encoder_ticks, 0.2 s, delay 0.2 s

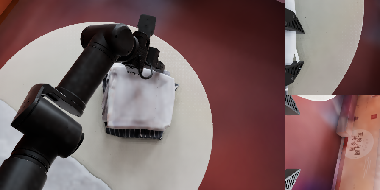R joints 5 -14 -21 -139 12 74 48, 478 -340 176, 77 21 -60, 26 -97 -1, 108. L joints -70 9 -38 -28 73 68 37, 640 171 45, 24 2 -97, 7 -100 0, 62. Camera 200 32 957, 35 12 -93, 33 -94 0
2100,1892,1811,468,2181,2894,2598,108,1250,2154,1620,1730,2880,2821,2470,62

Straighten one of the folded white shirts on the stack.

2100,1892,1811,468,2181,2894,2598,108,1254,2158,1624,1718,2884,2823,2481,62
